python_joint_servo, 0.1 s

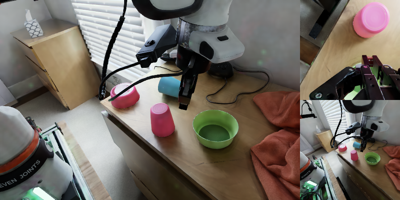R joints -20 -2 1 -148 11 136 26, 380 -115 124, -13 17 -98, 81 58 -1, 14. Camera 124 -398 450, 38 69 -62, 79 -59 -16
arm.servo_j([-0.358, -0.039, 0.011, -2.577, 0.184, 2.371, 0.452])
arm.gripper.move(0.014)

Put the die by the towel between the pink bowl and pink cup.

arm.servo_j([-0.323, -0.091, 0.047, -2.635, 0.211, 2.384, 0.500])
arm.gripper.move(0.000)
